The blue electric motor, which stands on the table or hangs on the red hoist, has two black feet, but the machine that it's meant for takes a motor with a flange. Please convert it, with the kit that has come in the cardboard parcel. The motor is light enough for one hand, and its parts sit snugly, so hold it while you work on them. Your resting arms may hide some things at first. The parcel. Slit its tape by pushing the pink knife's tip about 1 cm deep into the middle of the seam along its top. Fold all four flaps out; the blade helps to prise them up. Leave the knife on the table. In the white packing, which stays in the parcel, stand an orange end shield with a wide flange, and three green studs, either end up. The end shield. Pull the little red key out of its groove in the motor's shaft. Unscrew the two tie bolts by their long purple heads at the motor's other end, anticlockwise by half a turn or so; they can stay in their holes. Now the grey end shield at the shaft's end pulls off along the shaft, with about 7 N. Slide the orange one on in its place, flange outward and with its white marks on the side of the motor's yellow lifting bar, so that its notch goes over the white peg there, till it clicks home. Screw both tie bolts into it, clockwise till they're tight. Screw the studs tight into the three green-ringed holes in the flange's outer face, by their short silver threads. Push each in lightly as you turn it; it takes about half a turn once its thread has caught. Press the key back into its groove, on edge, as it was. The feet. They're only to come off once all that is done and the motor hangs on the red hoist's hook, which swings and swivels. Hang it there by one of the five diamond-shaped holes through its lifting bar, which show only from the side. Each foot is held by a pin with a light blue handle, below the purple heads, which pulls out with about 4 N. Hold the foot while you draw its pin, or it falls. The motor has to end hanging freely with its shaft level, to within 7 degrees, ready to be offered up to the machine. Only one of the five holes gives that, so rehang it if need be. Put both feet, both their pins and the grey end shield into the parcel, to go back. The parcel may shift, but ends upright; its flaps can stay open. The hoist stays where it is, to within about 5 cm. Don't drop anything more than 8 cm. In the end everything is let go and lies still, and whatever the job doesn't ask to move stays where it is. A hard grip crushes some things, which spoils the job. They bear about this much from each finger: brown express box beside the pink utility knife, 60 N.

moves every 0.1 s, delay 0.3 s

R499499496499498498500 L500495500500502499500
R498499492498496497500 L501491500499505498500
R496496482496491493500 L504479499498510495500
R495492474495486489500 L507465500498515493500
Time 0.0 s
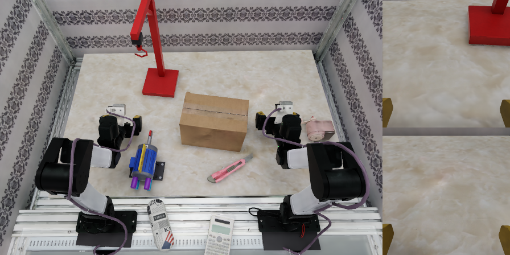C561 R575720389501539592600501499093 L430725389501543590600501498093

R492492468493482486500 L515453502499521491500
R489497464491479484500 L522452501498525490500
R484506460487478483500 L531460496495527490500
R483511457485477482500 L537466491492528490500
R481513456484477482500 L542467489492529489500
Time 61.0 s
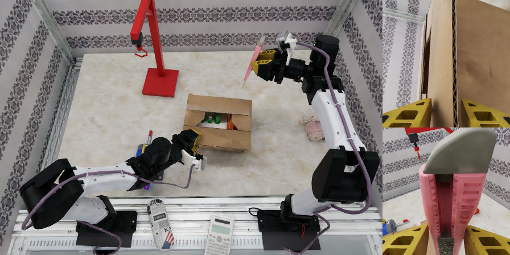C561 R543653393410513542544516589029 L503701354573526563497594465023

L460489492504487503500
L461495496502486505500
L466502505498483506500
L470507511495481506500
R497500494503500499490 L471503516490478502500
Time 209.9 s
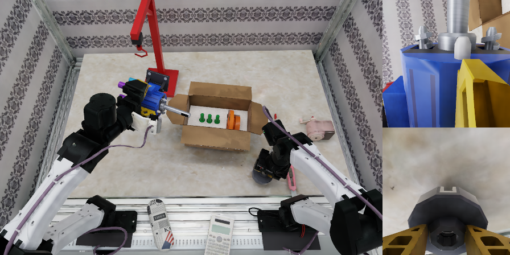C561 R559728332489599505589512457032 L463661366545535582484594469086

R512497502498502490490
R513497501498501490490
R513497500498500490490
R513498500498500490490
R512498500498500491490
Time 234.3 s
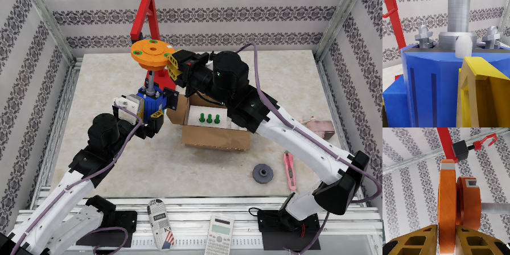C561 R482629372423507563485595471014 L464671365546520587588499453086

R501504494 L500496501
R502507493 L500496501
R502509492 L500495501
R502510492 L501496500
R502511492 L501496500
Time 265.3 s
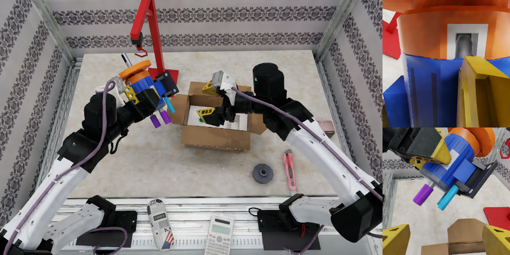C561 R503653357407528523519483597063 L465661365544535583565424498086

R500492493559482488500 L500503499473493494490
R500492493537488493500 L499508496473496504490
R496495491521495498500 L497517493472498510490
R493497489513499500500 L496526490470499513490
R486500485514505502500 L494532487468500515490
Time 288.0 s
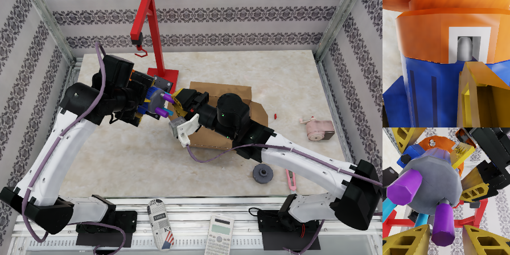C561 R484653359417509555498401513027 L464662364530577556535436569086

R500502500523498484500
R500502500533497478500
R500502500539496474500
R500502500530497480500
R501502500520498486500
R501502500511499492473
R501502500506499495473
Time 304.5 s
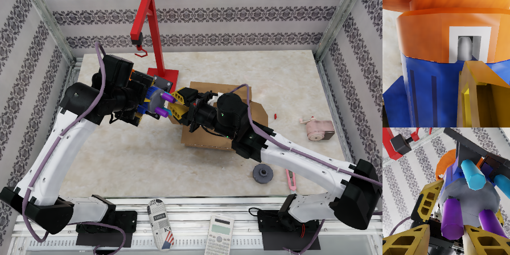C561 R483653358416508554481588456028 L464662365530577556535436569086

R501506502517500486500
R501506502536498474500
R501506502552497464500
R502506503560496459500
R501506502564496456500
R501505502566496455500
R501505502567495455500 L499501498
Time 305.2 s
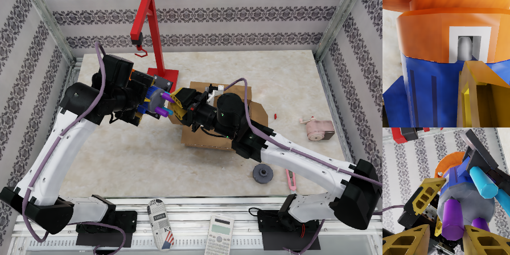C561 R483653358416508554501599487028 L464662365531577556535436568086

R502504504568496455500 L499501498
R502503504568495455500 L499501499
R501503503568495455500 L499501499
R501503503568495455500 L499501499
R501503502568495455500 L499501499
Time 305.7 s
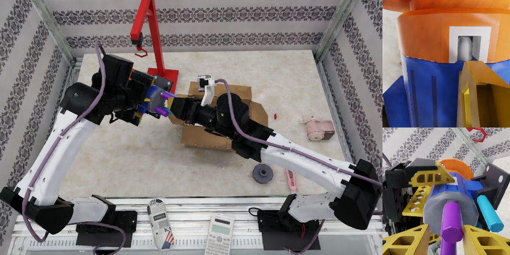C561 R483653358416509553545566560028 L464661365531576557535436568086

R501503502569495455500 L499501499
R501503502568495455500
R501503502568495455500
R501503503568495455500
R501503503568495455500
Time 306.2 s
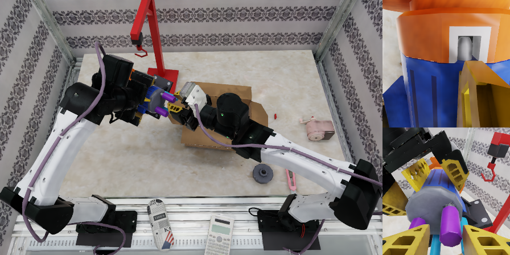C561 R483653359416509553550474583028 L464662365531577556535436568086

R501503503568495455500
R501503502568495455500
R501503502567495455500
R501503502548497468500
R501504502529499480500
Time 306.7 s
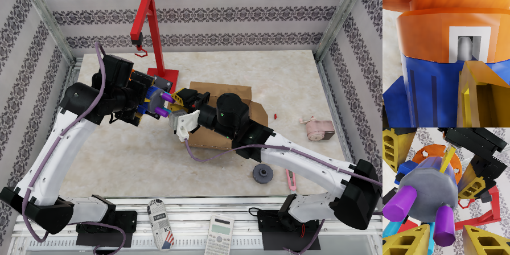C561 R483653359416509553509405531028 L464662365530577556535436569086

R501504502514501490473
R501504503506501495473
R501500502503501498483
R501499502501501499483
R501499502500501500483
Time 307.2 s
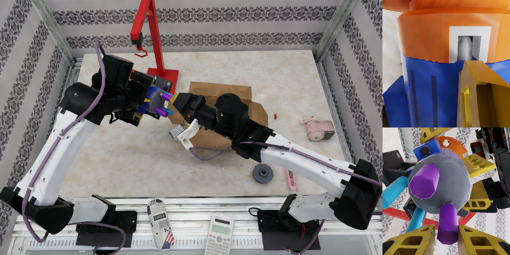C561 R483654359416510554477404483018 L464662365530577556535436569086

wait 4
R499500502
R498500502
R498500502
R498500503
R499500503
R499500503
R498500502
R498500502
R498500502
R499500503
R499499503
R499500502
R499499502
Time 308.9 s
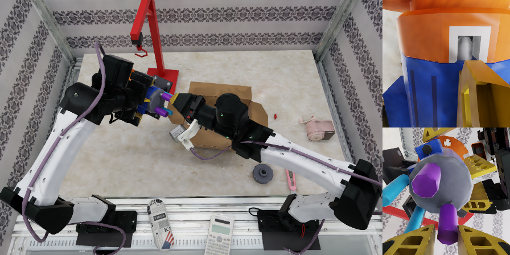C561 R483654359416510554476405481018 L464662365530577556535436569086

hold
hold
hold
hold
R500500500490502507490
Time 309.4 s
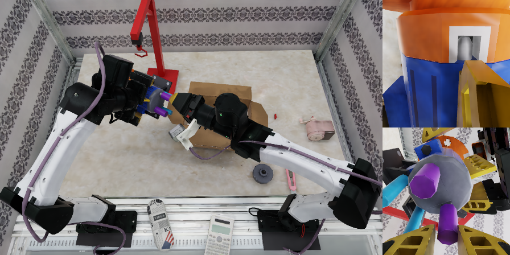C561 R483654359416510554476405481018 L464662365529577557535436569086

R500500500480503513490
R501500501472504518490
R501500501468504521490
R501499501466504522490
R501500501465504523490
R501500501465504523490
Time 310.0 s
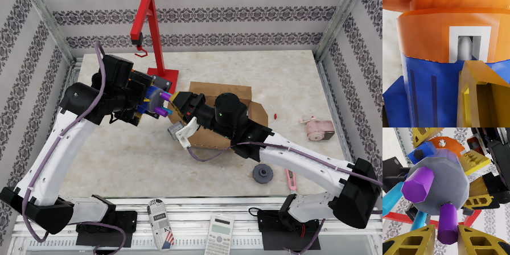C561 R482654359416510554487401499018 L464662365529577557535436569086

R501500500464504523490
R500500500464504524490
R500500500464504524490
R501499500464504524490
R501499500464504524490
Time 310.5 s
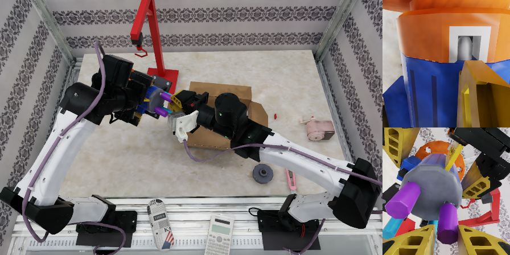C561 R482654359417510554514409539018 L464662365529577557535436569086

R501499500464504524490
R501499500464504524490
R501499500464504524490
R500499499464504523490
R500499499464504523490
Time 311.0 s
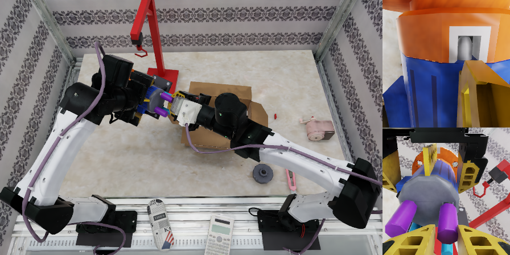C561 R482654359417510554539441571018 L464662365530577557535436569086

R501499500464504523490
R501499501464504524490
R501499500464504524490
R501499499465504524490
R501499499465503523490
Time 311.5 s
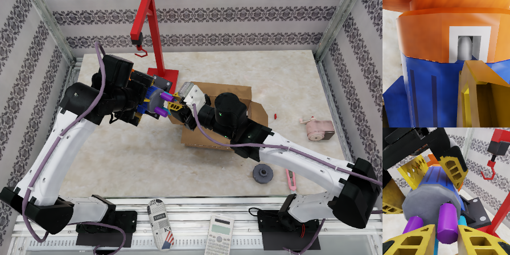C561 R482654359417510554553488584018 L464662365530577557535436568086

R501500500465503523490
R501499499465503523490
R500499498465503524490
R500499499465503524490
R500499499465503524490
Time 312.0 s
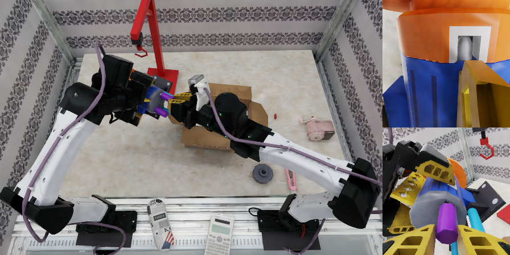C561 R482654359417510555554539575018 L464662365530577556535436568086

R501499499465503524490
R500499499465503523490
R500500498465503523490
R500499498465503523490
R500499498465503523490
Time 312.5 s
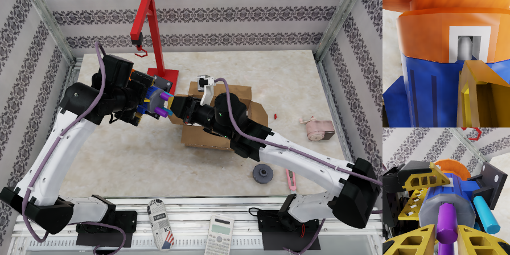C561 R482654359417510555540579546018 L464662365530577556536436568086

R501499499465503523490
R501499499465503523490
R501499499465503523490
R500499498465503524490
R500499498465503523490
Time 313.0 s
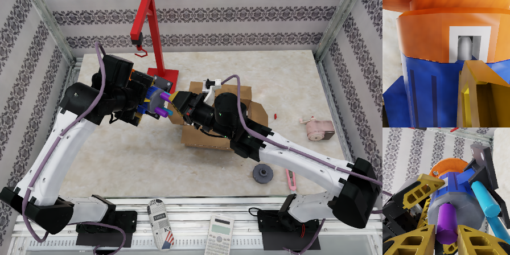C561 R482654359417510555516599505018 L464662365530577556535436568086

R501499498466503523490
R501499499476502517490
R501499499485501510490
R501499498493500505490
R501499498497500503490
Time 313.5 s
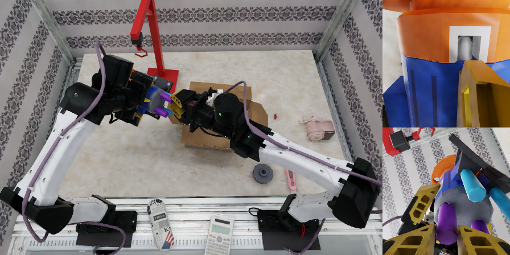C561 R482654359417511555488592464018 L464662365530577556535436568086

R501499498
R501499498
hold
hold
hold
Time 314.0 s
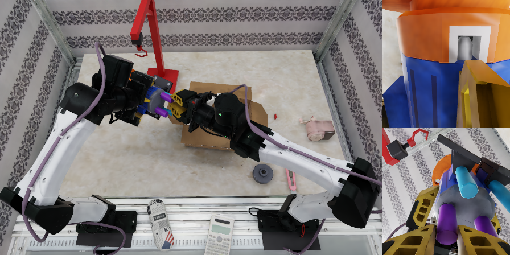C561 R482654359417511555481587455018 L464662365530577556535436568086

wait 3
R501500499501499500514
R501500499501499500510
R501500499501499500509
R500502498
R500504498
R500504498
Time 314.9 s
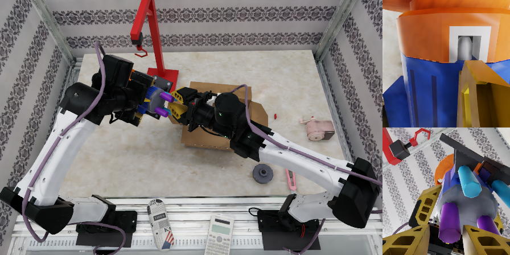C561 R482653360417509555480587455028 L464662365530577556534436569086

R501503497
R502502497
R501502497518497487500
R501502498537496474500
R500504499552494464500
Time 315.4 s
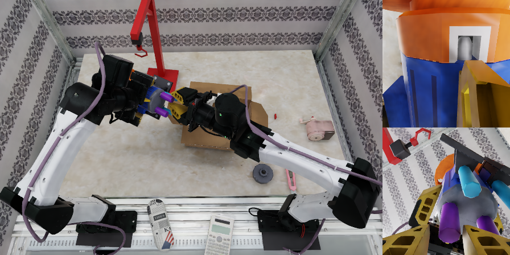C561 R483654359417509555480588456028 L464662365530577556534436569086

R500504499560494459500
R499504499564493456500
R500503499566493455500
R500502499567493454500
R500502499567493454500
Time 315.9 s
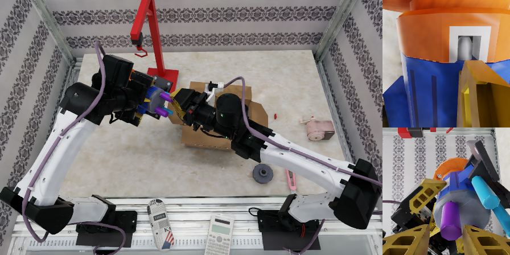C561 R483653359417509555512599502028 L464662365530577556534436569086

R499502499567493454500
R499502499567493454500
R499502499567493454500
R499502499567493454500
R499502499567493454500
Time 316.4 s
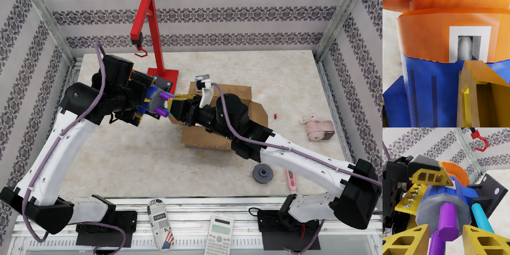C561 R483653359417509555552550570028 L464662365530577556534436569086

R499502498567493454500
R499502498567493454500
R499502498567493454500
R499502498567493454500
R499502498567493454500
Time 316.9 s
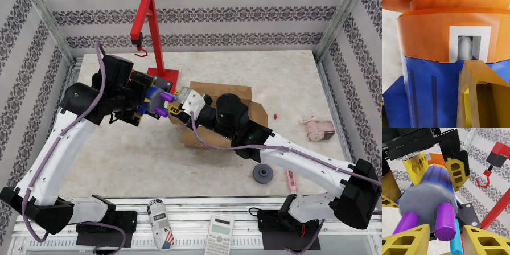C561 R483653359417509555546455577028 L464662365530577556535436569086

R498502498567493454500
R498503498566493454500
R499503498547494467500
R499503499528496479500
R499503498513498489472
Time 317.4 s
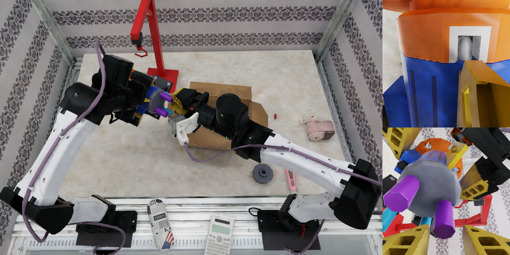C561 R483653359417509555499401514028 L464662365530577556535436569086

R499503498506499494472
R498501498502499497484
R498502498500499499484
R498502498499499500484
R499501499
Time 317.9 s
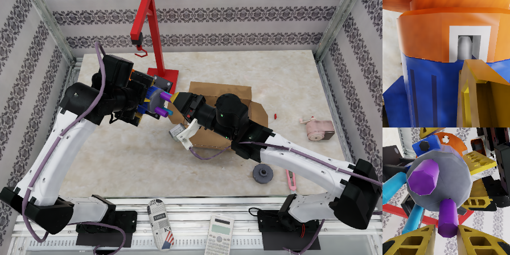C561 R483653359417509556477405481017 L464662365530577556535436569086

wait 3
R498501500
R497502501
R498502501
R498502502
R498502502
R498501501
R497501501
R498501501
R498501501
R498501501
R498501501
R498501501
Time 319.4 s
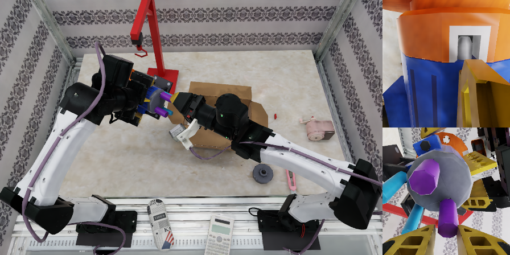C561 R483653359417509555476405481017 L464662365530577556535436568086

R498501501
R498501501
R498501501
R498501501
hold
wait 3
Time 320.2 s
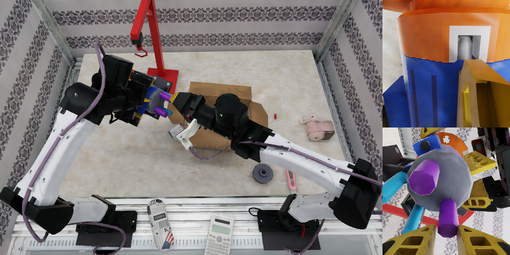C561 R483654359417510555476405481017 L464662365530577556535436569086

hold
R500500500490501506490
R500500501480502512490
R500500500472503518490
R500500500468503521490
R501499500465503522490 L502500499
R501499500464504523490 L502500499
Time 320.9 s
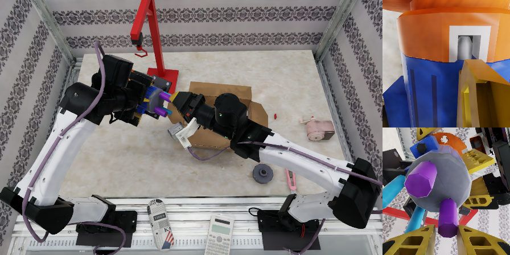C561 R483654360417510555482402491017 L464662365529577557534436569086

R501499499464503524490 L502500499
R500498498464503524490 L502500499
R501498499464504524490
R501498498464503524490
R501497499463504524490
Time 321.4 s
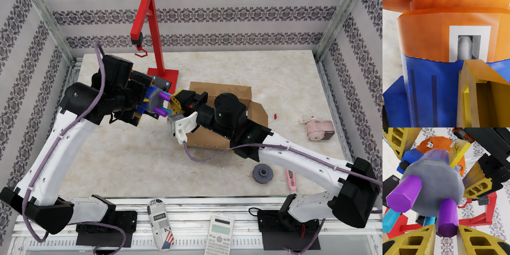C561 R483654360417510555508405530017 L463662365529577557534436569086

R501497499463504525490
R501497498464504525490
R502496499464504525490
R502496500464504524490
R502496500464504525490
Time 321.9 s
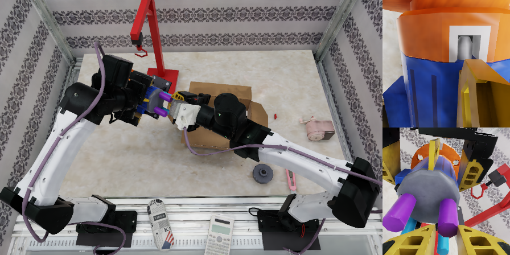C561 R482655360417511555534432565017 L463662365529577557535436569086

R502496499464504525490
R501495499464504525490
R501495499464504525490
R502495499465504525490
R502495500465504525490
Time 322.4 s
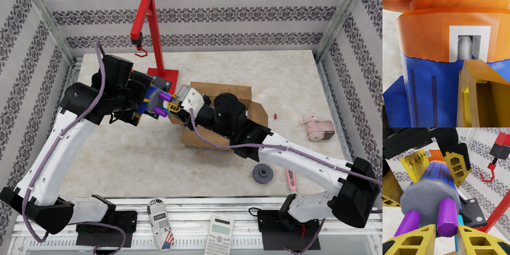C561 R482655360417511555551477583017 L463662365529577557535436569086

R502495500465505524490
R502494500465505525490
R502494500464505525490
R502494500463505526490
R500500500500500500490 L501498500
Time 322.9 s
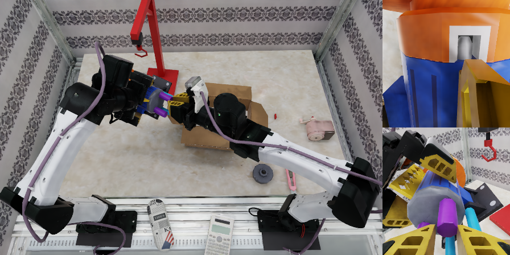C561 R482655359417511554555527579017 L463662365529577557535437569086

R500500500500500500490 L501497501
R500499501503500498490 L501496501
R501500501 L501496501
L501497501
R501499501496501503490 L501497501
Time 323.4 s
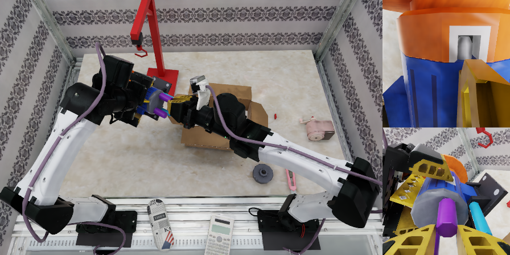C561 R482656359416512553552548571017 L463663365529578556536437569086

R501499501490502506490 L501497501
R501499501485503510490 L501497501
R501499501479503513490 L501497501
R501499501481503512490 L501497501
R501499501484503510490 L501497501
R501499501488503508490 L501496502
R501499501489503508490 L502496502
R501499501490502507490 L502496502
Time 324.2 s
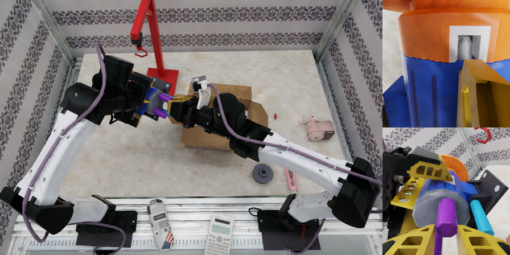C561 R482656359416513553550556566017 L463663364528578556536438570086

R501499502490502507490 L502496502
R501499502492502506490 L501496502
R501499501493502505490 L501496502
R501499501495502504490 L501496502
R501499501496501503490 L501496502
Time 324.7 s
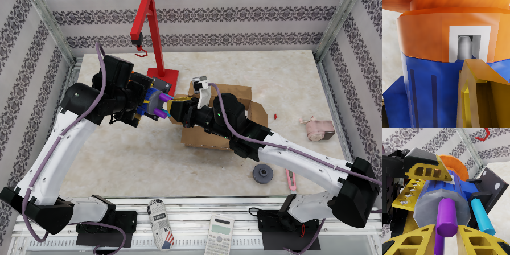C561 R482656359416513553549560563017 L463663364528578555536438570086

L501496502
L501496502
L501496502
L501496502
L501496502
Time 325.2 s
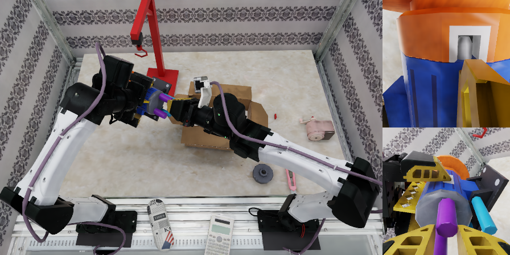C561 R482656359416513553547566558018 L463663364528578555536438570086

R501499501502501499514 L501496502
R501499501502501499513 L501496502
R501499501502501499512 L501496502
R501499500505500497500 L495502501500498503490
R501501500506499496500 L492508499498497505490
R500501500505499496500 L491509498498497505490
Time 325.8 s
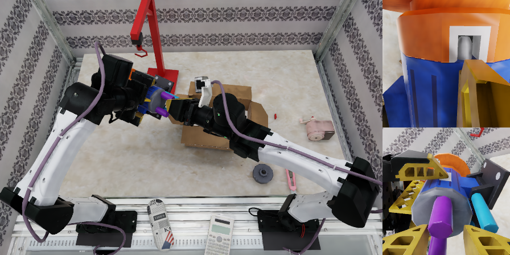C561 R482656359416512553545570555029 L465661365533576556534435568086

R507500495505499496500 L492509497497498505490
R514499491504499497500 L492509498497498505490
R526497483503500498500 L492508498498498504490
R537496476 L493508498500498503490
R533496479 L494507498
